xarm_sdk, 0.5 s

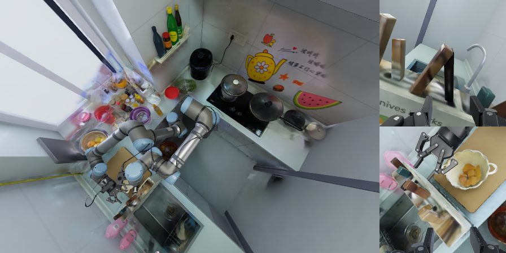R -549 370 419, -34 37 -86, 94 16 -30, 50. L -701 523 272, -64 -73 -22, -74 53 41, 53. Camera -372 -5 1201, 27 3 -96, 2 -100 -3
right.set_servo_cartesian([-549.2, 370.4, 419.1, -160.7, -23.7, 91.9])
right.set_gripper_position(486)
left.set_servo_cartesian([-700.6, 523.1, 272.5, 118.6, -62.2, -67.2])
left.set_gripper_position(510)

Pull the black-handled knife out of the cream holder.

right.set_servo_cartesian([-549.2, 370.6, 419.0, -160.7, -23.7, 91.9])
right.set_gripper_position(488)
left.set_servo_cartesian([-721.0, 500.1, 265.7, 118.6, -62.2, -67.1])
left.set_gripper_position(290)
